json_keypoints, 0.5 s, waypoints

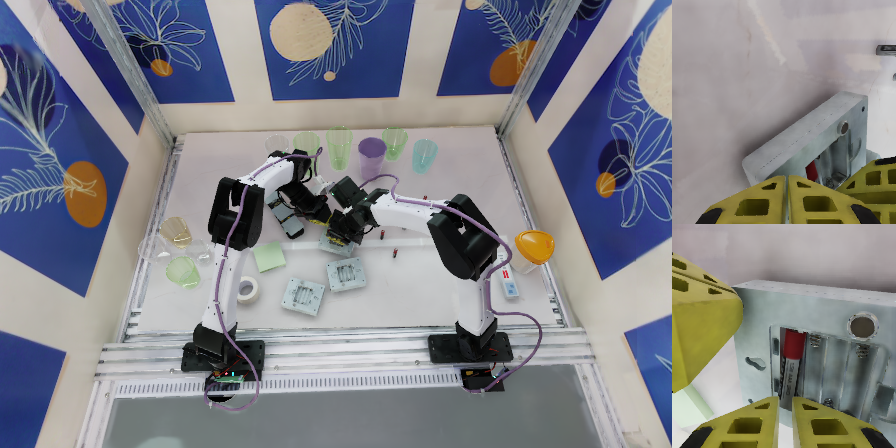R 310 24 45, 13 43 -89, -30 -84 -45, 5. L 364 43 39, -29 -59 -75, -41 -63 65, 0. Camera -203 24 971, 52 -1 -86, -3 -100 -1
{"right": {"points": [294.0, -27.5, 152.6, 313.5, 34.4, 50.9, 306.0, 13.0, 39.5]}, "left": {"points": [399.7, 113.2, 129.5, 360.2, 36.5, 45.5, 368.5, 49.2, 32.4]}}

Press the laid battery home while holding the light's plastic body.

{"right": {"points": [285.1, -32.7, 123.2, 299.2, 21.8, 16.5, 291.3, 0.5, 7.4]}, "left": {"points": [400.3, 114.0, 124.2, 361.2, 39.0, 38.5, 369.5, 51.9, 25.7]}}
